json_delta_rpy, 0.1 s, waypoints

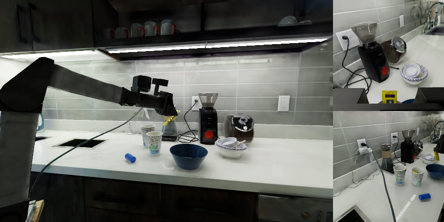R 542 110 234, 99 4 -14, 2 -99 -15, 22. Camera 176 -414 315, 52 85 -11, 85 -53 -1

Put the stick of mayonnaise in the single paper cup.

{"arm": {"position": {"x": -14.9, "y": 53.0, "z": 12.2}, "rotation": {"roll": -5.7, "pitch": -11.1, "yaw": 15.1}, "grip": 0.24}}
